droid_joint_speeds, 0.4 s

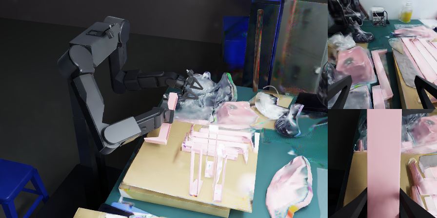R joints -45 29 74 -95 -44 31 32, 345 38 220, 0 77 -64, 100 5 6, 38. L joints -5 -10 7 108 11 -2 -35, 441 279 243, 94 1 -35, 1 -100 -1, 99. Camera 854 -1473 1361, -27 78 -56, 94 33 0

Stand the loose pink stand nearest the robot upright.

[0.40, 0.11, -0.38, 0.16, 0.34, 0.04, -1.26, 1.00, 0.00, 0.00, 0.00, 0.00, 0.00, 0.00, 0.00, 0.01]
